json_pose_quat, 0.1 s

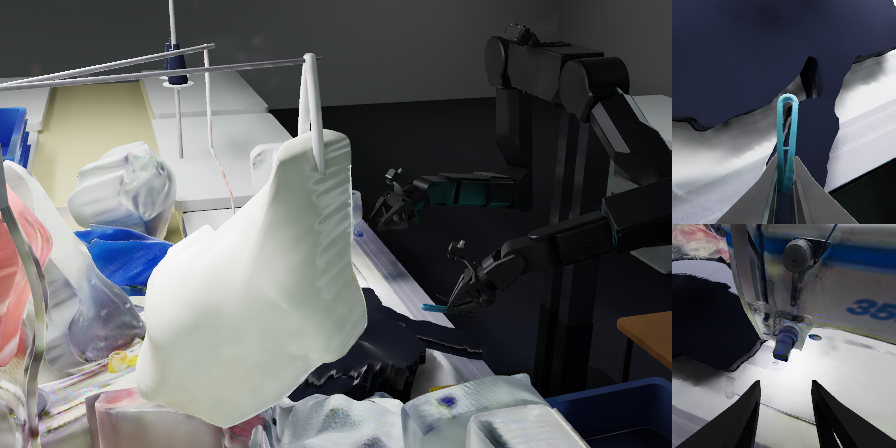R 431 -28 146, 89 28 -37, 30 -95 0, 40. L 391 366 97, 65 -30 -70, -43 -91 -1, 12. Camera 1052 1840 859, -25 -91 -34, -96 27 0
{"right": {"position": [0.431, -0.028, 0.146], "rotation": [0.086, -0.818, -0.126, -0.555], "gripper": 0.040}, "left": {"position": [0.391, 0.366, 0.097], "rotation": [0.079, 0.900, -0.203, 0.378], "gripper": 0.012}}

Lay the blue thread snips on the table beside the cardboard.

{"right": {"position": [0.435, -0.020, 0.139], "rotation": [0.059, -0.825, -0.090, -0.555]}, "left": {"position": [0.396, 0.396, 0.073], "rotation": [0.061, 0.911, -0.148, 0.379], "gripper": 0.000}}
